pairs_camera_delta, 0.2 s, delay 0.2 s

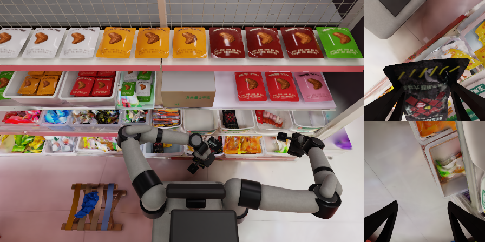R 590 145 1107, 5 37 93, 41 -86 32, 69. L 114 200 1125, 2 31 95, -76 -62 22, 61. Camera 1592, -1 -47 -88

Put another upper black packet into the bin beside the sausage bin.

R: position x=+0 y=+0 z=+0 grip=+1 | L: position x=+96 y=-70 z=-28 rotation rx=+7.4 ry=+5.8 rz=-7.8 grip=-40
